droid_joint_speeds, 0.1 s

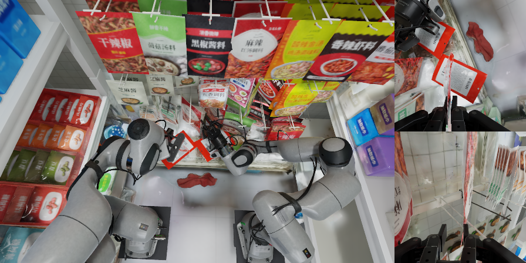R joints -57 74 53 -141 116 110 -39, 519 -2 319, 73 60 32, -63 77 -1, 28. L joints -17 -51 -3 -170 -5 136 99, 327 161 411, 27 -13 -95, -87 40 -30, 6. Camera -37 23 1277, 45 1 -89, 4 -100 1

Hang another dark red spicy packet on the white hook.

[-0.39, -0.23, -0.04, -0.31, -0.10, 0.00, 0.08, 0.69, 0.00, 0.00, 0.00, 0.00, 0.00, 0.00, 0.00, 1.00]
